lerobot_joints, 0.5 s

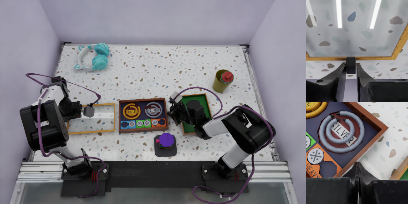R joints 34 94 21 46 -13 -6, 280 -68 29, 58 68 -45, 76 -65 -1, 0. L joints 19 93 54 -52 -1 104, 242 426 38, -2 1 -100, -100 -8 2, 16. Camera -170 24 964, 48 -1 -88, 0 -100 1
{"right_j1.pos": 34.4, "right_j2.pos": 93.6, "right_j3.pos": 20.7, "right_j4.pos": 45.8, "right_j5.pos": -13.2, "right_j6.pos": -6.3, "right_grip.pos": 0, "left_j1.pos": 18.9, "left_j2.pos": 92.7, "left_j3.pos": 54.4, "left_j4.pos": -52.3, "left_j5.pos": -0.6, "left_j6.pos": 104.4, "left_grip.pos": 18}

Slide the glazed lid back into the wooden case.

{"right_j1.pos": 34.4, "right_j2.pos": 93.6, "right_j3.pos": 20.7, "right_j4.pos": 45.8, "right_j5.pos": -13.2, "right_j6.pos": -6.3, "right_grip.pos": 0, "left_j1.pos": 18.4, "left_j2.pos": 91.7, "left_j3.pos": 55.3, "left_j4.pos": -53.3, "left_j5.pos": -0.6, "left_j6.pos": 104.2, "left_grip.pos": 0}
